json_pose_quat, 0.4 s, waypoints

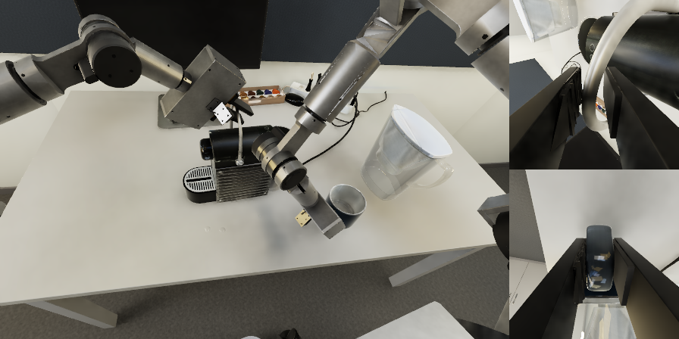R 422 -340 99, 6 -55 -83, 98 17 -4, 22. L 634 -174 289, 16 -74 -65, 6 67 -74, 20. Base. Head -20 52. Camera 213 -18 639, 57 -28 -77, -33 -94 11
{"right": {"position": [0.422, -0.340, 0.099], "rotation": [0.208, 0.612, 0.736, -0.199], "gripper": 0.022}, "left": {"position": [0.634, -0.174, 0.289], "rotation": [0.084, -0.005, 0.909, -0.409], "gripper": 0.020}, "base": [0.000, 0.000, 0.000], "head": [-0.348, 0.906]}

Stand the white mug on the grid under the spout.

{"right": {"position": [0.426, -0.193, 0.140], "rotation": [0.221, 0.449, 0.856, -0.135], "gripper": 0.000}, "left": {"gripper": 0.018}, "head": [-0.346, 0.905]}
